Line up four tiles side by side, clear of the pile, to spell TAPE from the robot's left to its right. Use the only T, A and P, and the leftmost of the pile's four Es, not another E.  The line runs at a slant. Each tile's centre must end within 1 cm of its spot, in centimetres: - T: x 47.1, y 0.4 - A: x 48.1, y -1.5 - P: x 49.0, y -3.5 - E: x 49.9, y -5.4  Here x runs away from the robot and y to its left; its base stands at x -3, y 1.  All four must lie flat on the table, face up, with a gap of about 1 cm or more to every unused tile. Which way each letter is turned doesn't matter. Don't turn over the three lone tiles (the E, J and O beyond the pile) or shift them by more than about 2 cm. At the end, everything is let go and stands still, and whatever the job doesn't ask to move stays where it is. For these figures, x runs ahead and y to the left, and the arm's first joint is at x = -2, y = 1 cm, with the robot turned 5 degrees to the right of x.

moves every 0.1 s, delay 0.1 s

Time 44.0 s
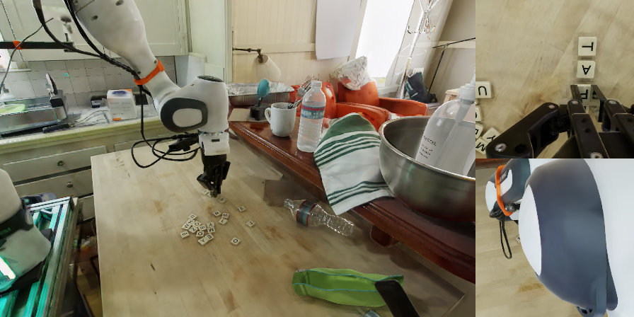C527 R484615408500600501555499583017e406470372

R501503500
hold
hold
R499498499
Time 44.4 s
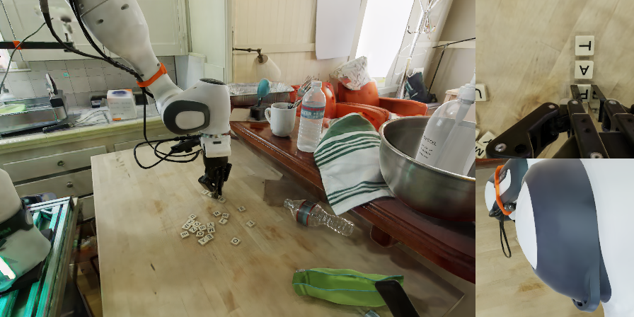C527 R485616409500600501556499583017e407471373

R498498499
R498498499
R498498499
R498498499
R498498499
R499498500
R499498500
R499499500
R499501501
R499503501
R499504500
R499505500
R499506500
R499506500
R499507500
R499507500500499500517
R499507500500499500517
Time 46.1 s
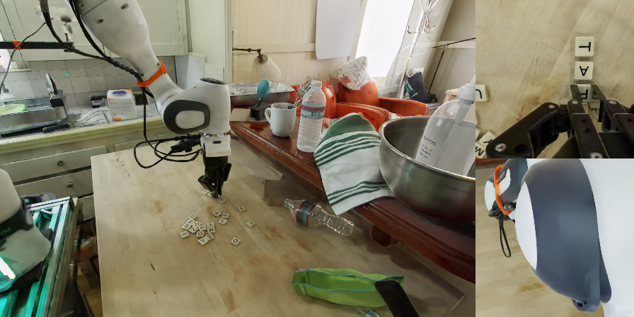C527 R484616409500600501556500583017e407471373

R499507500500499500517
R499507500500499500509
R500506500
R501505500
